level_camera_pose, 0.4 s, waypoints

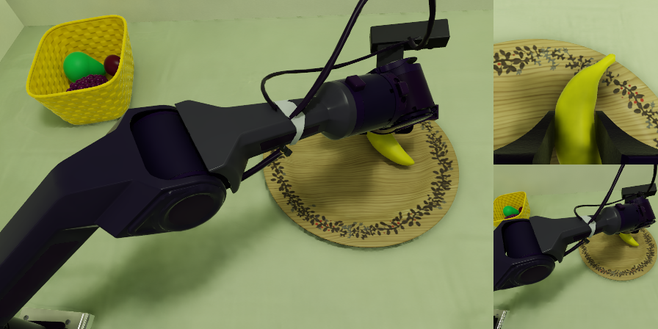R 161 479 387, 14 84 53, 99 -9 -13, 35. Camera 511, -10 83 55, 99 11 0
R540620347514584553599491487035

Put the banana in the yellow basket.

R540619347515584553599491487000
